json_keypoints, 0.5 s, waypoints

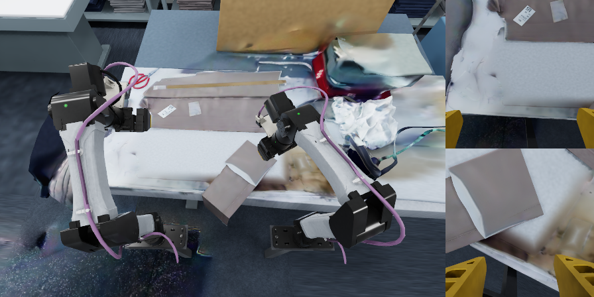R 254 -145 172, 19 7 -98, 49 -87 3, 53. L 272 294 309, 48 1 -88, -1 -100 -1, 93. Camera -118 7 880, 47 2 -88, 1 -100 -2
{"right": {"points": [230.4, -154.1, 289.3, 235.7, -113.4, 170.7, 271.9, -177.3, 173.2]}, "left": {"points": [213.7, 293.4, 414.4, 271.3, 237.6, 308.7, 271.9, 350.6, 309.9]}}

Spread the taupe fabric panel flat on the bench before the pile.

{"right": {"points": [247.8, -35.2, 185.5, 228.3, -20.8, 65.3, 266.5, -52.8, 65.6]}}
